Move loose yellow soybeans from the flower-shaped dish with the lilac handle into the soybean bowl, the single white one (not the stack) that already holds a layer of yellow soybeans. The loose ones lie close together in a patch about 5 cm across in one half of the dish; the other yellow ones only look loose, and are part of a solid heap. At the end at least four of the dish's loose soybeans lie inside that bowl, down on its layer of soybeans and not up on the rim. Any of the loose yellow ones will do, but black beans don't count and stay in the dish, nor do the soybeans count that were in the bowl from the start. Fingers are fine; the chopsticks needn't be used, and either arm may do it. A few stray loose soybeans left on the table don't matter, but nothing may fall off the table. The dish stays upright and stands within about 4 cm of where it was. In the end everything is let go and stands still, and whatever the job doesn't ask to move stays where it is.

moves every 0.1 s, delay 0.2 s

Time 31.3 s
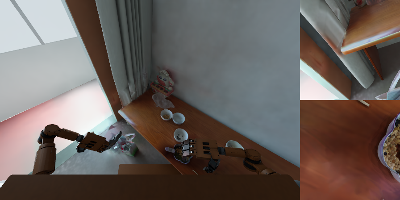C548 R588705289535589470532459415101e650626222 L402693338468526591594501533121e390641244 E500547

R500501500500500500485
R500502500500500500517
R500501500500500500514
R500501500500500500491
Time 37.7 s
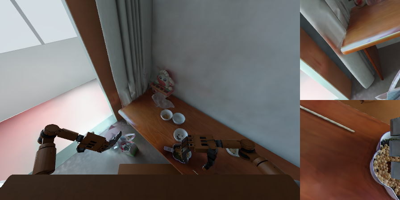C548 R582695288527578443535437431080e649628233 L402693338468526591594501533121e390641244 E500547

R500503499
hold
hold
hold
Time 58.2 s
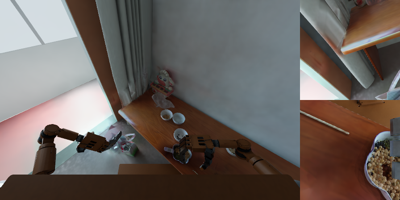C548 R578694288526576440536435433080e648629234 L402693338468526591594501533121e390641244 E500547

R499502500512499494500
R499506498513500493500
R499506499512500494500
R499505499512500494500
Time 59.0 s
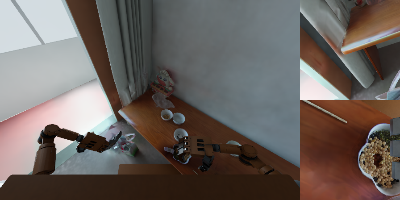C548 R576695288537586464529453417080e652625223 L402693338468526591594501533121e390641244 E500547

R499503498508500496500
R500502499505500498500
R500502499
R500503500
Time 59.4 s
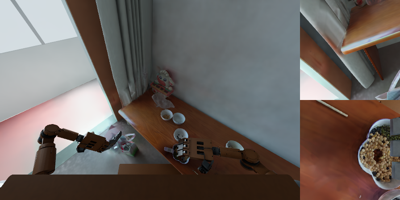C548 R576696287541587474528461412080e652624218 L402693338468526591594501533121e390641244 E500547

R500503500
R500503500
R500503500
R500502500
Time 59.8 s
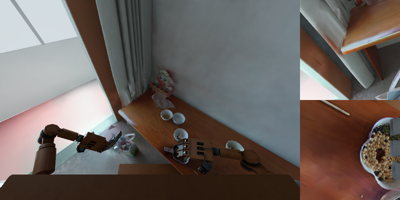C548 R577697288542587474527461412080e652624218 L402693338468526591594501533121e390641244 E500547

R500502500
R500503500
R500503500
R500503500
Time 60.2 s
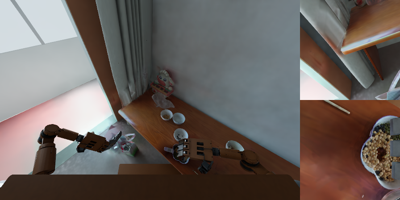C548 R577698288542587475527461412080e652624218 L402693338468526591594501533121e390641244 E500547

hold
hold
hold
hold
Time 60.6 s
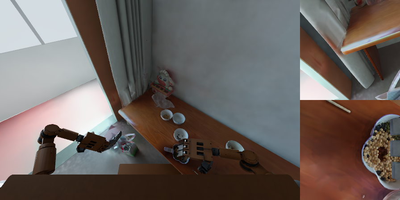C548 R577699289542587475527461412080e651624218 L402693338468526591594501533121e390641244 E500547

hold
R503503502498500501500
R506506503496500501500
R505507503
R502507502
R501508500
R500508500
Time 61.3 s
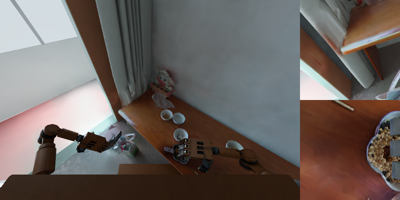C548 R579702289541587471527459413080e650625220 L402693338468526591594501533121e390641244 E500547

R501504502
R502501503
R503500504
R503500504
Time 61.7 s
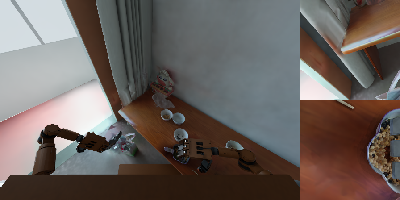C548 R579704289540587471527458413080e649626220 L402693338468526591594501533121e390641244 E500547

R504500504
R504500504
R502500502
hold
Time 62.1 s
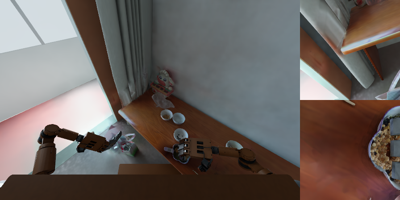C548 R580704291540587471527458413080e649626222 L402693338468526591594501533121e390641244 E500547

R500494501
R500488501
R496488496
R492491493502500499500
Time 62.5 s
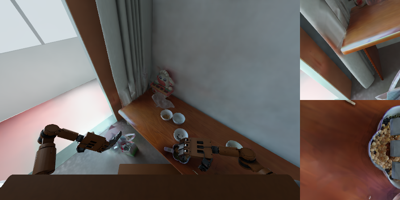C548 R580702291541587471528458413080e650626221 L402693338468526591594501533121e390641244 E500547

R494496495
R497499497
R499500498
R498499498501500500500
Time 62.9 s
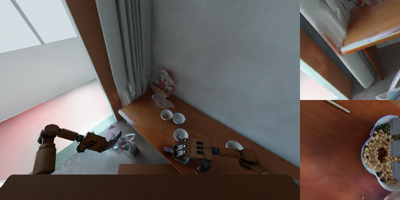C548 R577699289541587473528460413080e651625219 L402693338468526591594501533121e390641244 E500547

R498499498
R498500498
R499500500
hold
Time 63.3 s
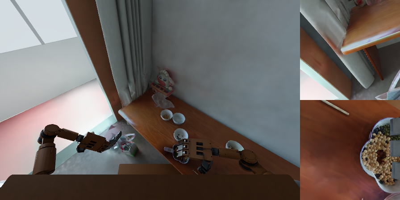C548 R577699288541587473528460413080e651625219 L402693338468526591594501533121e390641244 E500547

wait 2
R503501502
R505503504499500500500
R505503504498500501500
R504502504
R503503503
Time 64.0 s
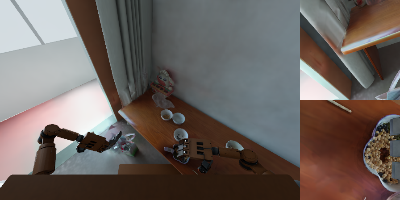C548 R578700289541587472527459413080e651625219 L402693338468526591594501533121e390641244 E500547

R502504502
R502505502
R501503501
R500503500
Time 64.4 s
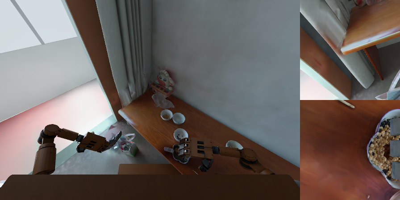C548 R580702291541587472527459413080e650625221 L402693338468526591594501533121e390641244 E500547

R500504500
R500503500
R500503500
R500503500
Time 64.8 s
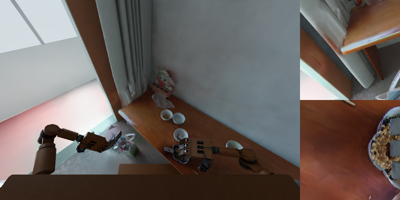C548 R580703291541587472527459413080e650626221 L402693338468526591594501533121e390641244 E500547

hold
R501500501
R502500502
R502500503
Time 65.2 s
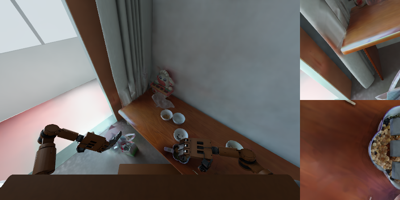C548 R580704291541587472527459413080e649626221 L402693338468526591594501533121e390641244 E500547

R502500503
R502500502
R502500502
R502500503
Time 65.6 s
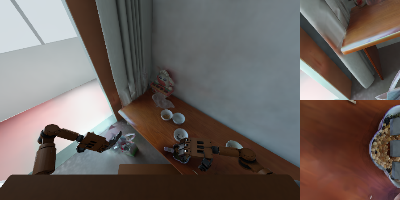C548 R581704291541587472527459413080e649626222 L402693338468526591594501533121e390641244 E500547

R502500503
hold
hold
hold
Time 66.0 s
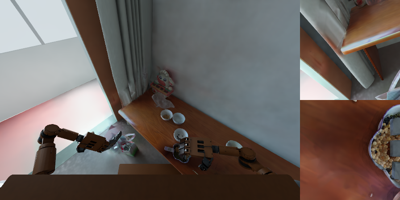C548 R581704292540587472527459413080e650626222 L402693338468526591594501533121e390641244 E500547

hold
R500494500
R499488500
R498486498
R498486497
R497487495492500503500
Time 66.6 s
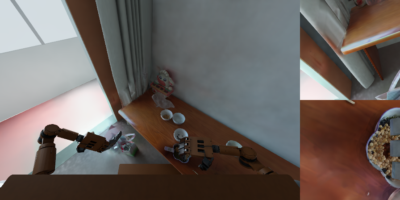C548 R580700292540587472528459413080e651626223 L402693338468526591594501533121e390641244 E500547

R496489493485500506500
R496489495484501508500
R495490494484501508500
R495492494484500508500
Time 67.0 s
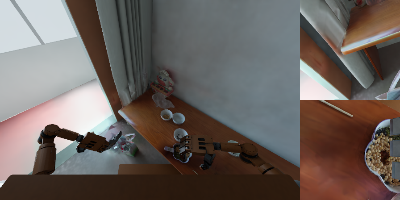C548 R580695290534584457530447421080e651626227 L402693338468526591594501533121e390641244 E500547

R496494494484500508500
R498498497491500504500
R499500500
R500502500
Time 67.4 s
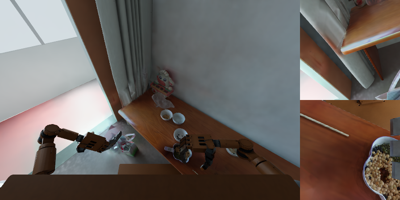C548 R578693287526576440535435433080e649628233 L402693338468526591594501533121e390641244 E500547

R500503499
R499503499
R499503500
R500502500
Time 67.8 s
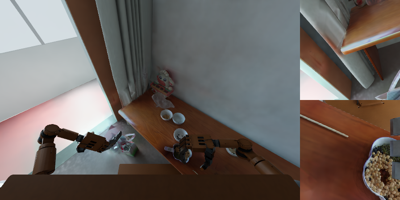C548 R578694287526576440535435433080e648628234 L402693338468526591594501533121e390641244 E500547

R500502499
R500502499
hold
hold
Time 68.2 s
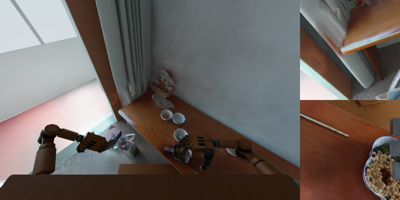C548 R578695287526576440535435433080e648629234 L402693338468526591594501533121e390641244 E500547

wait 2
R501502501
R502503502
R501504501
R500505500
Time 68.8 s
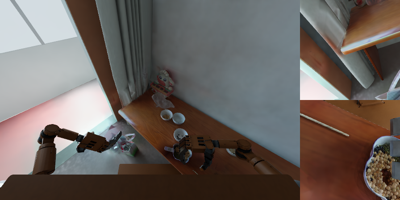C548 R578696287526576440535435433080e647629234 L402693338468526591594501533121e390641244 E500547

R500505500
R500504500
R502502500
R505501499
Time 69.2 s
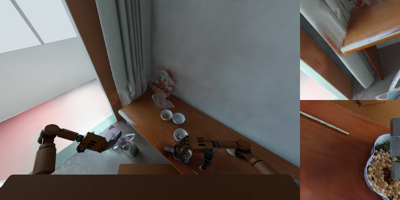C548 R578697287525576440536435433080e647629235 L402693338468526591594501533121e390641244 E500547

R506500501
R505500502
R505500503
R505500503
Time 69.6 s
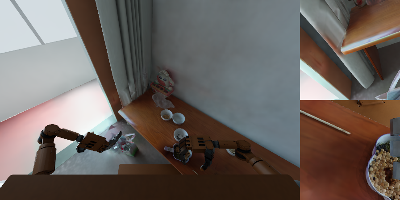C548 R579697287525576440536435433080e647629235 L402693338468526591594501533121e390641244 E500547

R503500502
hold
R500495500
R500490500
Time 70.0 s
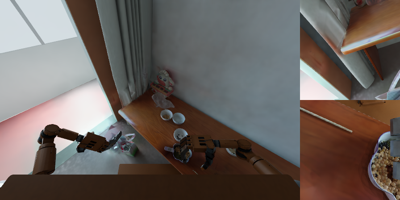C548 R581697288525576440536435433080e647629236 L402693338468526591594501533121e390641244 E500547

R499487501
R496485501
R496493502506500498500
R498503502512500495500
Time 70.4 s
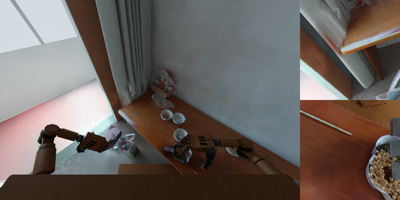C548 R580692288526576440536435433080e649628234 L402693338468526591594501533121e390641244 E500547

R499506501513500494500
R499505501512500494500
R499503500507500496500
R500504500507500496500
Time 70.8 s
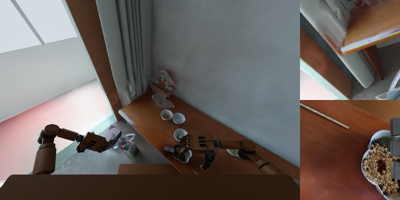C548 R579694289532583455532445422080e651626229 L402693338468526591594501533121e390641244 E500547

R499504501509500496500
R499503500508500496500
R499503500507500497500
R499504500507500497500
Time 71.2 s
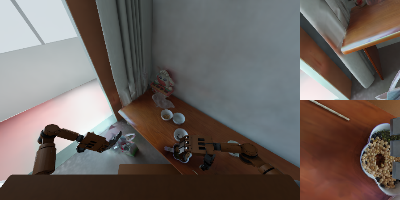C548 R578695289537586464529453417080e652625224 L402693338468526591594501533121e390641244 E500547

R499503500506500497500
R499502500506500497500
R500503500504500498500
R500503499
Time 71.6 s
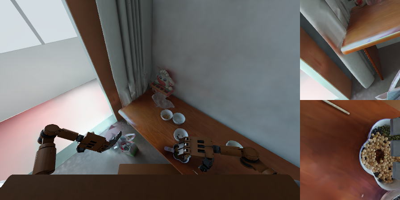C548 R578697290541587473528460412080e652624220 L402693338468526591594501533121e390641244 E500547

R500503500
R500503500
R501503500
R500502500
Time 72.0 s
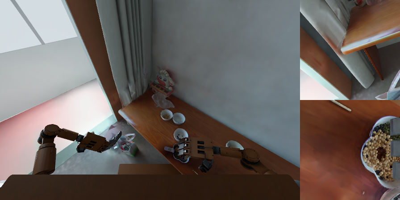C548 R578698290541587474527461412080e652624219 L402693338468526591594501533121e390641244 E500547

R500503500
R500503500
hold
hold
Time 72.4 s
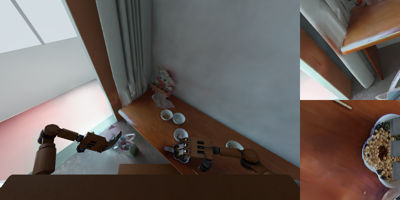C548 R579699290542587475527461412080e652624219 L402693338468526591594501533121e390641244 E500547

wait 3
R506500500498500502518
R512500499497500504518
R514501498497500504500
R514500498497500504500
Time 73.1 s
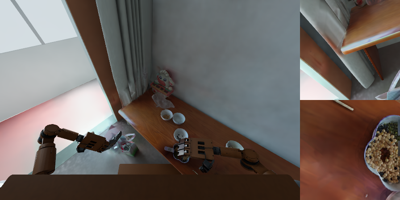C548 R580700289539588472528460413099e652624219 L402693338468526591594501533121e390641244 E500547

R511500498497500503500
R508503499
R506506500
R503507500
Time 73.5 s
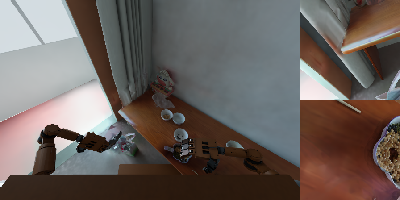C548 R585700288536588469530458414097e652624220 L402693338468526591594501533121e390641244 E500547

R501507500
R500505500500500500507
R500504500500500500507
R499503500500500500489
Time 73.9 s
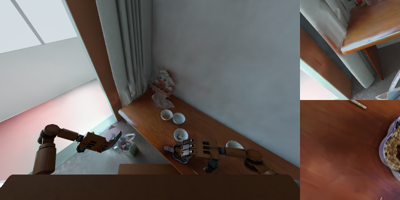C548 R587703289536588469529458414100e652624220 L402693338468526591594501533121e390641244 E500547

R499502499500500500488
R500502499500500500515
R500502500500500500512
R500502500500500500491
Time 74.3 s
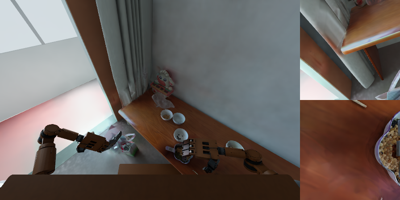C548 R587703289536588469529458414096e651625221 L402693338468526591594501533121e390641244 E500547

R500501500500500500486
R500502499500500500516
R500502499500500500512
R500501500500500500491
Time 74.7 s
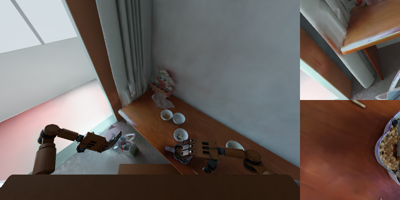C548 R586704289535589469530459414096e651625221 L402693338468526591594501533121e390641244 E500547

R500501500500500500486
R500502499500500500516
R500502499500500500513
R500502500500500500492
